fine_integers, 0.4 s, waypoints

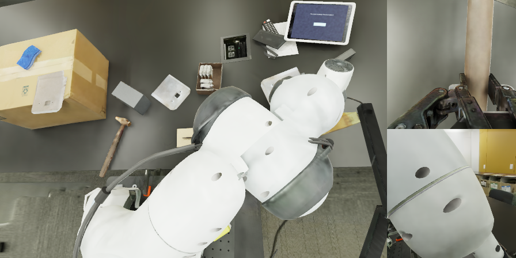R 385 -484 58, -29 0 -96, -33 94 9, 31. Camera 147 -203 954, 28 20 -94, 3 -98 -20
38539,-48356,5771,4943,-28103,-659,3051

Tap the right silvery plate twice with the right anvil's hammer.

40802,-48426,3727,4484,-28300,-695,0
